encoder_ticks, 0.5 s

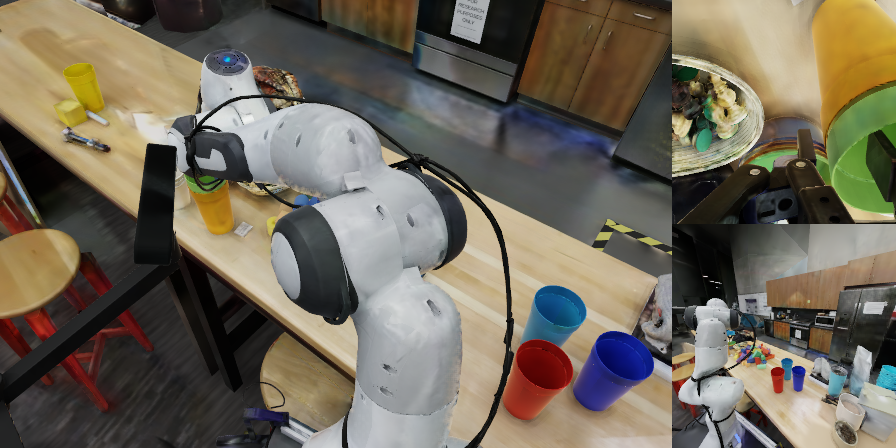R joints 23 15 32 -103 -6 139 -1, 428 573 172, 17 33 -93, -84 54 4, 35. Camera -196 -18 871, 61 31 -73, 44 -90 -1
2310,2219,2410,877,1977,3624,2042,35

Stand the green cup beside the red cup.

2318,2238,2407,893,1963,3626,2047,0
